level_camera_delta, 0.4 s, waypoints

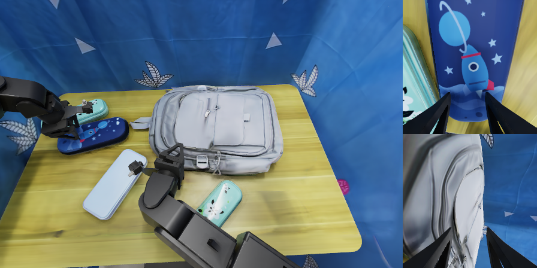R -67 477 217, 24 30 92, 8 -95 29, 43. L -417 501 301, 3 100 2, 32 2 -95, 45. Base. Camera 558, -1 87 50, 100 1 0

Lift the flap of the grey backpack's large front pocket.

R500500500500500500501 L507505498499501499501 B500500500
